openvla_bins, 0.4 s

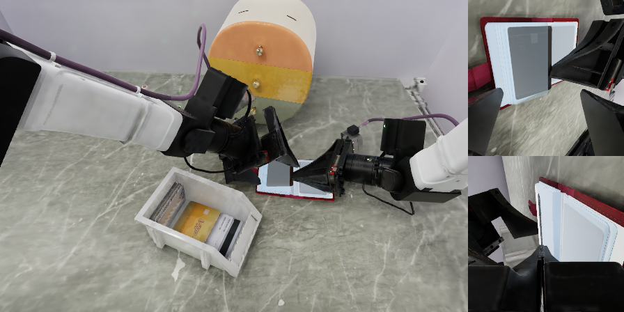R 131 37 603, -84 -12 53, 32 68 66, 1. L 78 26 582, 69 18 70, 70 -38 -60, 91. Camera 501, 3 -66 -75

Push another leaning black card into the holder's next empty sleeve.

130 125 124 129 122 131 0 130 132 133 127 128 130 254
